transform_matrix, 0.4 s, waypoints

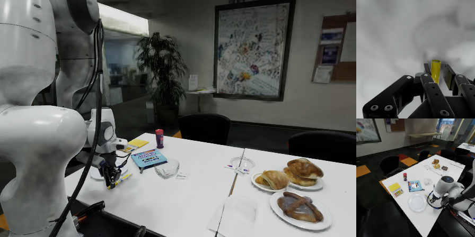R 308 211 20, -3 0 -100, -4 100 0, 27. Camera -106 -463 529, 78 56 -28, 58 -82 -3
matrix: -0.999 -0.035 -0.029 0.308 -0.035 0.999 -0.001 0.211 0.029 0.000 -1.000 0.020; gripper: 0.027

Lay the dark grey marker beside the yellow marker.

matrix: -0.995 -0.095 -0.026 0.323 -0.095 0.995 -0.019 0.208 0.028 -0.017 -0.999 0.081; gripper: 0.026
